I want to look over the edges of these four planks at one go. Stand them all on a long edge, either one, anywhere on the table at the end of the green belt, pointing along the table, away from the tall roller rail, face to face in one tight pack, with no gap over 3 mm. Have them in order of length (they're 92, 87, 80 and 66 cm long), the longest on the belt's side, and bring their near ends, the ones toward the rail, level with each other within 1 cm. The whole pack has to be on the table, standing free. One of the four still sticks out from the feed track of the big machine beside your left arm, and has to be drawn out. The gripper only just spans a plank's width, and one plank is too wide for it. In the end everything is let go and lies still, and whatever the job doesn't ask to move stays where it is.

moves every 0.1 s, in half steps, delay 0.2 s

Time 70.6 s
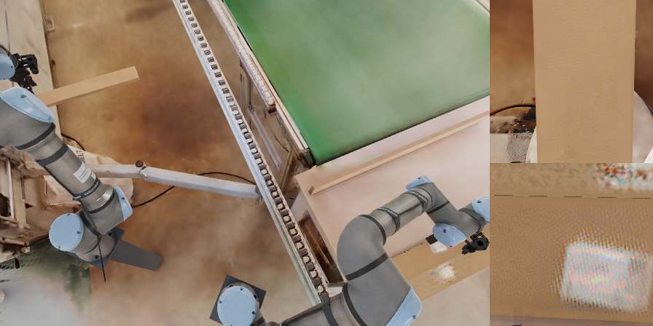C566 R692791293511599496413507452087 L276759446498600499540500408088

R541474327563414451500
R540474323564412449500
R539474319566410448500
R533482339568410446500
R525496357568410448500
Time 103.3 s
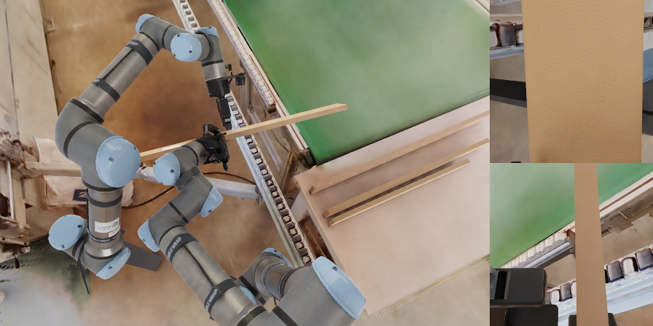C566 R487721371541563565522563425019 L487717379520564426517423438088

R687500538475496491490 L410402582
R706500540475496491490 L424424562
R714500542473494490490 L448450540
R719500543473494490490 L466472524
R722500540473494490490 L482486512
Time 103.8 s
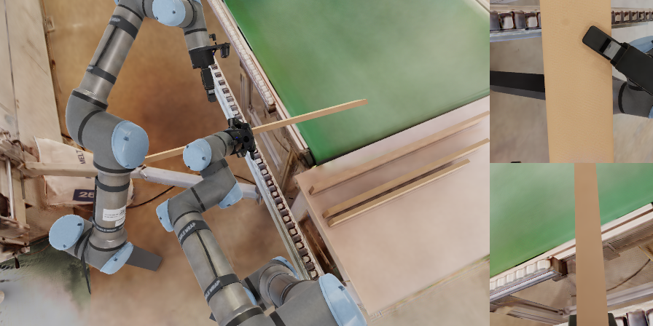C566 R512722376543569558525553419019 L475702392520564426517423438088

R724500540474494492490 L491494506
R725504535474496492490 L495498505
R726506531474496492490 L497500503
R727512523474496492490
R727516517474496492490
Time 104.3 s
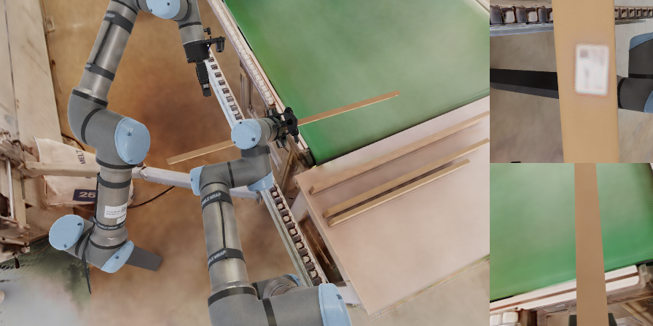C566 R545722382545574549530540413019 L473700394520564426517423438088

R727520508474496492490
R728524502475496491490
R728528494475496491490
R727532488476496493490
R725536480478496493490
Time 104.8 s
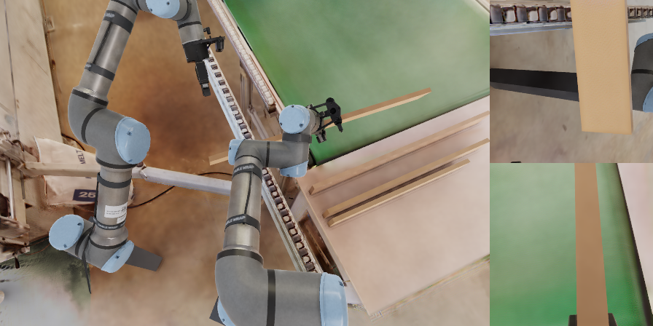C566 R579725384548578540533526409019 L472700394520564426516423438088

R724540474478496493490
R722544468478496493490
R722546467478496493490
R722546465480496494490
R722548465480496494490
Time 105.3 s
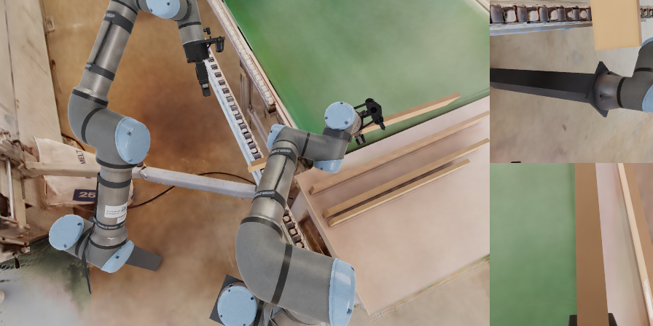C566 R612730380550581531536514408019 L472700394520564426516423438088

R718560465480496494490
R714572466480496494490
R695602473485496495490
R678628479487498497490
R653656488493498497490
